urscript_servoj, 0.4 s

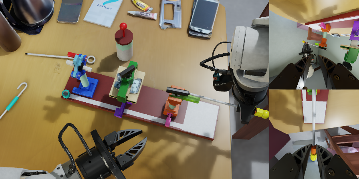R joints 41 -75 -71 -105 81 38 32, 370 -214 155, -5 -22 -97, 99 -17 -1, 12. L joints 42 -19 30 -123 143 41 -23, 267 47 159, 62 -79 -7, 77 62 -15, 29. Camera 92 42 834, 40 4 -91, 11 -99 0
servoj([0.7107, -1.3135, -1.2431, -1.8326, 1.4162, 0.6716, 0.5646]) # right
rq_move(220) # right
servoj([0.7294, -0.3332, 0.5267, -2.1496, 2.4882, 0.7234, -0.3949]) # left
rq_move(173) # left

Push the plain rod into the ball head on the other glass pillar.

servoj([0.7030, -1.3294, -1.2239, -1.8242, 1.4317, 0.6832, 0.5649]) # right
rq_move(255) # right
